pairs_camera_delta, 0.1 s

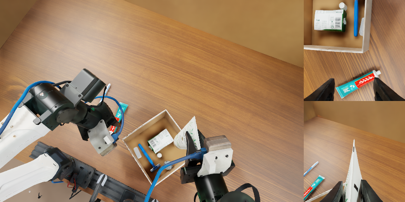R 96 81 454, -17 -78 60, 99 -15 9, 20. L -123 87 611, 42 41 81, -75 66 6, 44. Camera 778, 0 -29 -96

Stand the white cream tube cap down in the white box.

R: position x=-12 y=+28 z=+18 rotation rx=+0.4 ry=+1.5 rz=-0.6 grip=-5 | L: position x=+0 y=+0 z=+0 grip=+1
